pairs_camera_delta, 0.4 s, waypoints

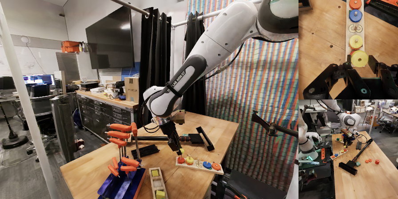R 153 255 607, 47 88 8, -28 23 -93, 36. Camera 474, -2 -97 -24

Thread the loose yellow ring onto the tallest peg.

position x=+1 y=-1 z=+2 rotation rx=+0.1 ry=+0.0 rz=+0.1 grip=-36
